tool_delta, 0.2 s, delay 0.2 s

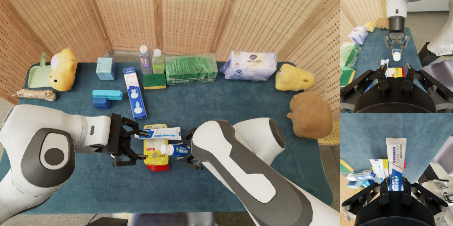R 47 665 110, -58 81 1, 1 2 -100, 38. L -76 577 113, 71 70 0, -1 1 -100, 57. Camera 831, 1 93 35, 100 -1 0

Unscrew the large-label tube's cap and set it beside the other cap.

R479488502499491502462 L510491517500499498501
